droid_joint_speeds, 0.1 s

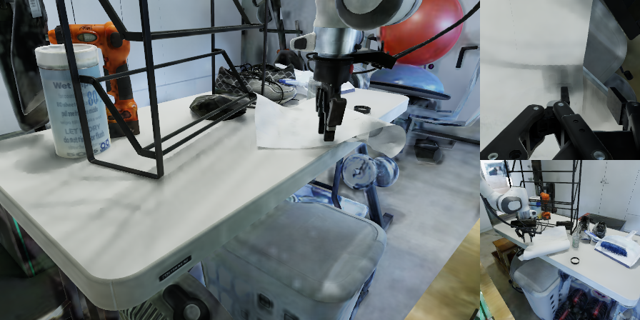R joints 17 0 -9 -147 -1 147 -42, 442 60 39, -2 -2 -100, -77 64 0, 45. Camera 64 648 280, 68 -60 -42, -66 -75 1

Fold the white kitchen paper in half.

[0.00, -0.01, 0.00, 0.01, 0.01, -0.02, 0.02, 0.50]
